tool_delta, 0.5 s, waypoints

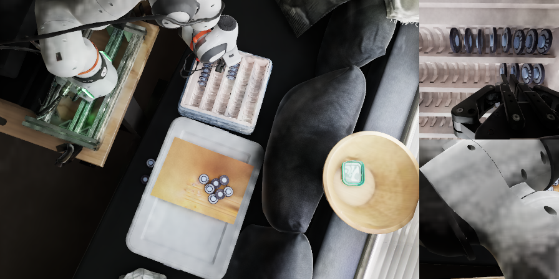R 52 1404 641, -1 100 -1, 30 1 95, 11. Camera 1200, 0 98 22, 100 0 0

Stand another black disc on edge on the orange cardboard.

R463361435481501560540
